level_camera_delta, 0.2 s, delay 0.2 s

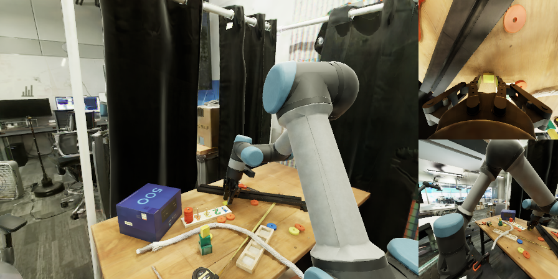R 79 510 865, -25 96 -9, 35 0 -94, 38. Camera 541, 0 25 97, 100 2 0

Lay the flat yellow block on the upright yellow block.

R500508500500500500498
